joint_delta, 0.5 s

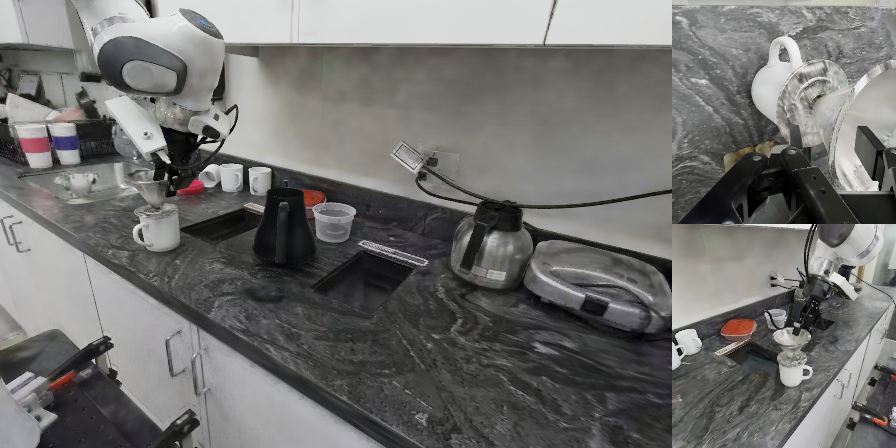R joints 19 -16 -3 -151 44 137 -15, 400 209 163, 2 52 -86, 4 85 52, 44. Camera 16 -470 380, 79 49 -38, 55 -83 7

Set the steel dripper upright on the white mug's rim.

R453418482518417402546526
